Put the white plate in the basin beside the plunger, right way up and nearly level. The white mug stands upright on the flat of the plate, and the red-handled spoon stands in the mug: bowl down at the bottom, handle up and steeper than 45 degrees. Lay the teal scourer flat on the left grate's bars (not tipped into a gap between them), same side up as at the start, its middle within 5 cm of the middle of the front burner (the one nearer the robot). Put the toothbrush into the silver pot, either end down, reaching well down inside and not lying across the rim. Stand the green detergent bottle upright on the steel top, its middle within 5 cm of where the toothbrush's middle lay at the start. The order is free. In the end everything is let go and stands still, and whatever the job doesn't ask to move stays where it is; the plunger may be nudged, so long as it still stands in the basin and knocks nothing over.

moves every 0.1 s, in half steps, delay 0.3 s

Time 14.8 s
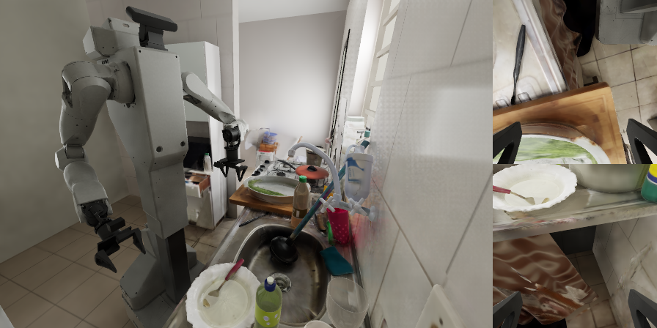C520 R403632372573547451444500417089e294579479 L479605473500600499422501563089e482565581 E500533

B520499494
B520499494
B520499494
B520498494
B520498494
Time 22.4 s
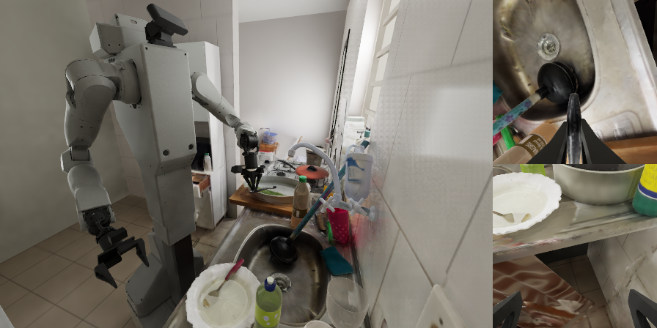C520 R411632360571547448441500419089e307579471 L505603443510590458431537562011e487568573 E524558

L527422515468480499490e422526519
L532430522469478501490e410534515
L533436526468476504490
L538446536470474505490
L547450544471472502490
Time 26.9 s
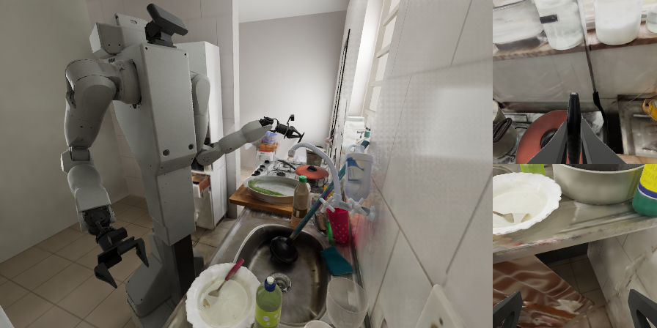C520 R411632360571547448441500419089e307579471 L581567548594532487480521404011e434599541 E524558

L518486545494484495490
L521488561493480496490
L526484572492476494490
L518486553494482495490
L520486544494484495490
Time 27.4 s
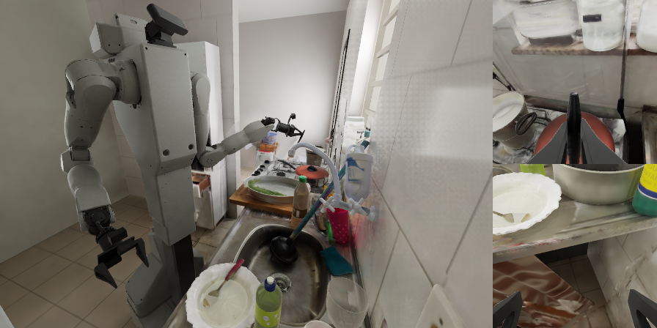C520 R411632360571547448441500419089e307579471 L586566561596529501496517401011e440600536 E524558

L522484560494480494490
L527482573492476494490
L520480552494484495490
L521478548496486495490
L521480563496480493490
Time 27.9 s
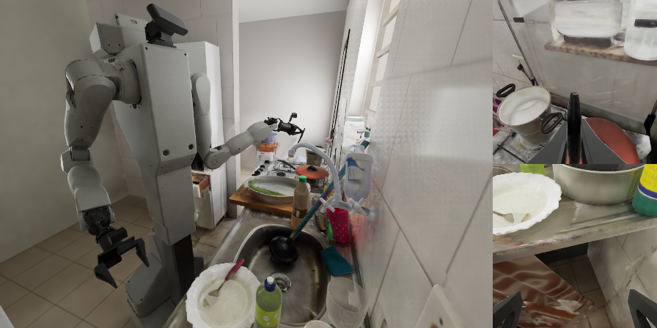C520 R411632360571547448441500419089e307579471 L590566576595526517514511402011e448600530 E524558

L523484575494476494490
L520482552494484495490
L518480538496488495490
L515482542496488495490
L513484542497488497490
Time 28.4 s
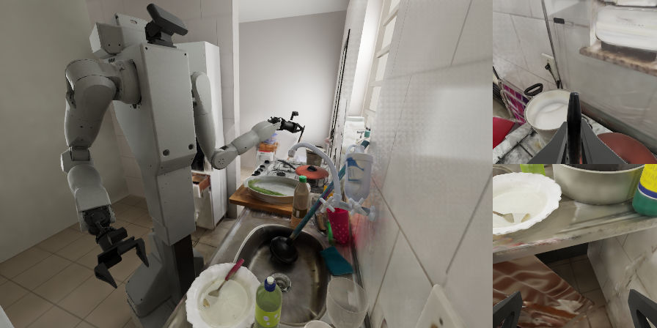C520 R411632360571547448441500419089e307579471 L595564590592524531530506405011e458599527 E524558

L512484534497490497490
L508484527499492496490
L505486524499494496490
L504488522499494498490
L506488521499494498490
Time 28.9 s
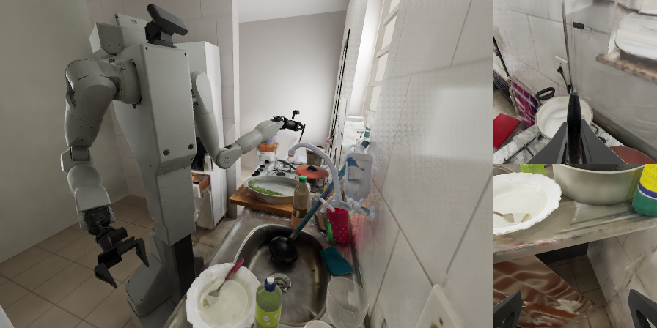C520 R411632360571547448441500419089e307579471 L598563598590522538538502408011e465597526 E524558

L506486521499494498490
L506486521499494498490
L503488518
L501488510
L500490506
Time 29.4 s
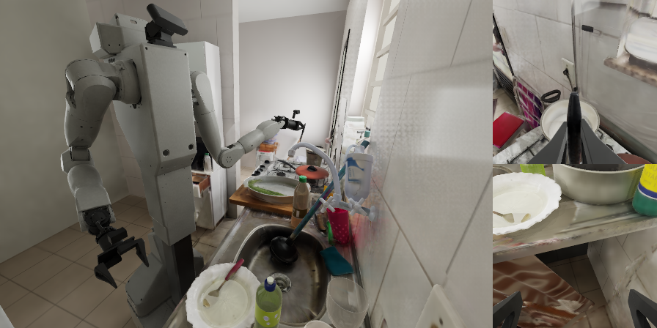C520 R411632360571547448441500419089e307579471 L599563602588522541542501409011e468596525 E524558

L500490506
L500490506
L500490506
L499490504
L499492502
L499496502
hold
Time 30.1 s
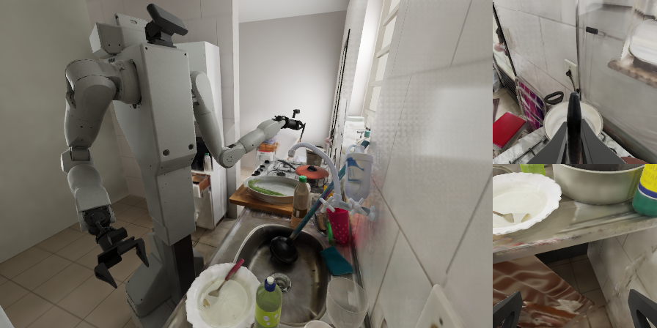C520 R411632360571547448441500419089e307579471 L599562603588522542543501410011e470595526 E524558

hold
L500496500
L500496500
L500496500
L500496500
hold
L500496500
hold
L527498513
L554500525
L569498533
L569490533
L567492534
L568496532
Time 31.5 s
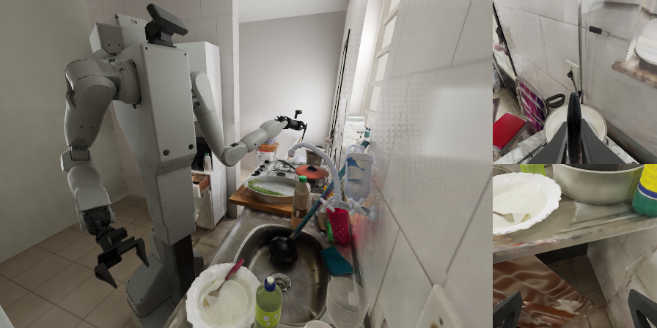C520 R411632360571547448441500419089e307579471 L605563608588522543544501410011e474593528 E524558

L568496530
L570496531
L568494530
L566504530
L566512530
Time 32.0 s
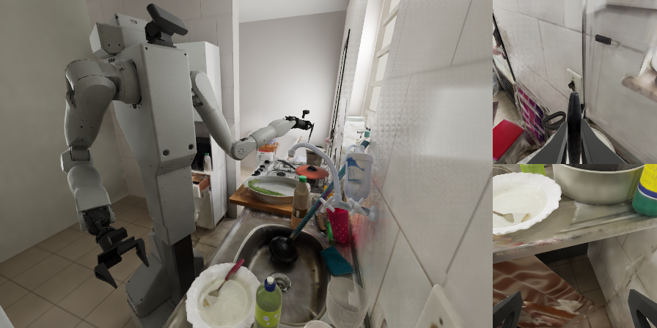C520 R411632360571547448441500419089e307579471 L621564617588522543544501410011e487585535 E524558

L558518526
L540536515
L524554509
L514552504
L503566497
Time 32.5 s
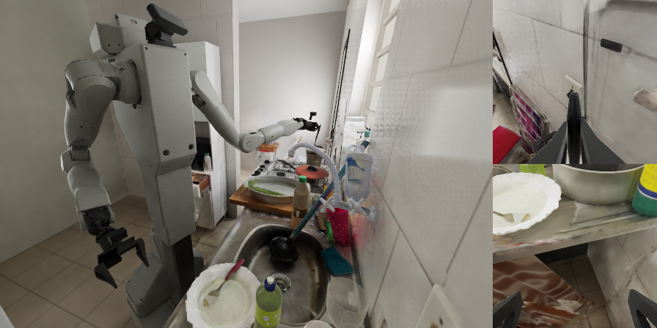C520 R411632360571547448441500419089e307579471 L636568624588521543544501410011e498577541 E524558

L499568496
L496556495
L495566491
L495568491
L496562495
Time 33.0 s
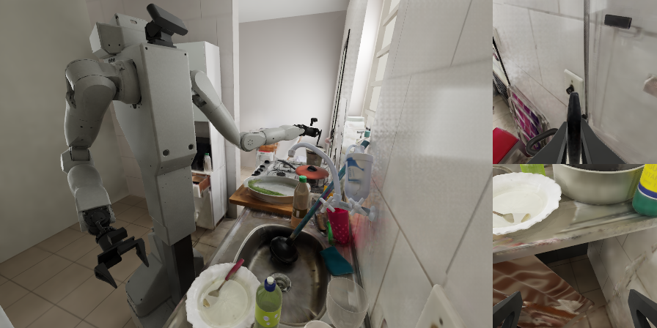C520 R411632360571547448441500419089e307579471 L638580625588520543544501410011e499575542 E524558

L496542495
L496532495
L497526497
L498528499
L498528499
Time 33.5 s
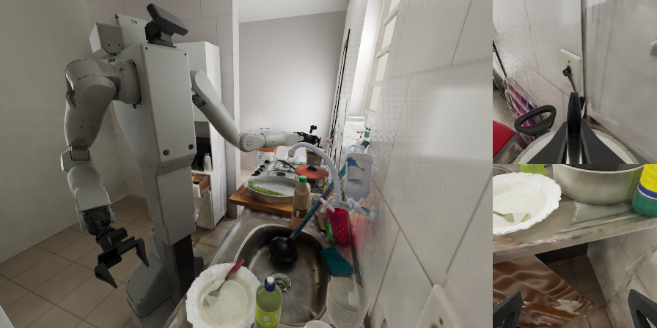C520 R411632360571547448441500419089e307579471 L638593623588521543543501410011e498576542 E524558

L498522499
L498518499
L498516499
L496516499
L496514501
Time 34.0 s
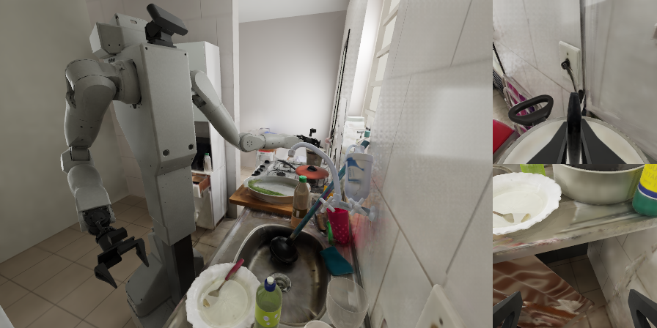C520 R411632360571547448441500419089e307579471 L638599623588521542543501410011e498576542 E524558

L498508501
L498506501
hold
hold
L499496502
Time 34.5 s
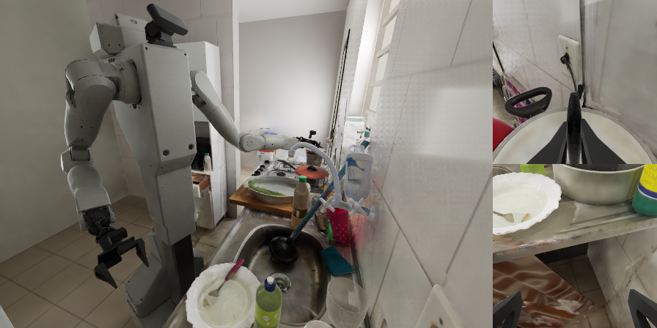C520 R411632360571547448441500419089e307579471 L638602622588521542543501410011e498576542 E524558

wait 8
L499498498500500500540
L500496500500500500540
L500498500500500500540
L499498498500500500521
L499496498500500500508
